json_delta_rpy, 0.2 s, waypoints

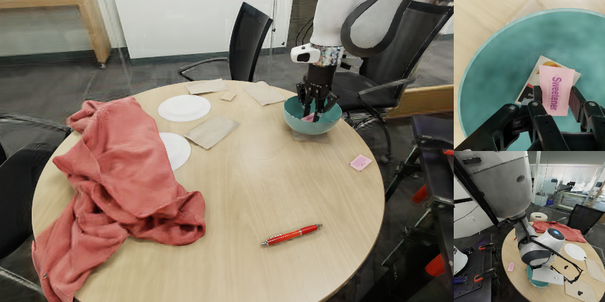R 466 -205 45, -3 2 -100, -85 52 3, 34. Camera 453 497 459, 30 -70 -65, -92 -39 -1

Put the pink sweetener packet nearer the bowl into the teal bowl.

{"arm": {"position": {"x": 8.3, "y": -2.5, "z": -9.4}, "rotation": {"roll": -1.1, "pitch": -1.2, "yaw": 0.0}, "grip": 0.53}}
